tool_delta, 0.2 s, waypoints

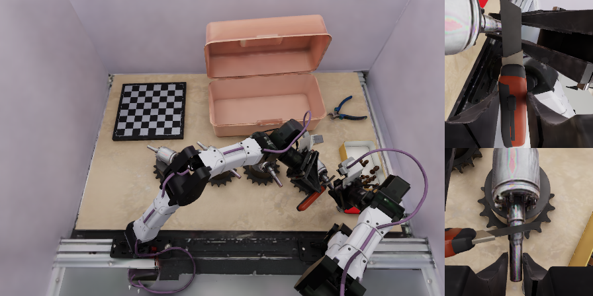R 334 879 310, -37 62 69, 87 -3 50, 16. L 261 835 302, 79 45 -41, 38 -89 -25, 31. Camera 977, -2 88 47, 100 3 0

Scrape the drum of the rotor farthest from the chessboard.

R500500500500500500484 L516523465497509502469
